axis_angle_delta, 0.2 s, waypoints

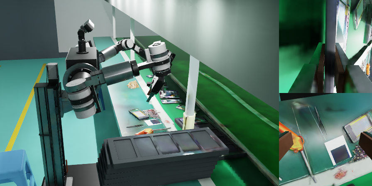R 385 -43 215, -41 23 -88, 20 97 16, 74. L 615 545 20, 21 -80 -57, 3 -57 82, 8. Camera 84 -1769 878, 13 93 -34, 99 -14 0

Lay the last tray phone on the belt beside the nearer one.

right position: 0.0 0.0 0.0; rotation: 0.51 -0.72 0.47 0.1
left position: 0.0 0.0 -0.2; rotation: 0.13 -0.86 -0.49 0.2; gripper: 0.0
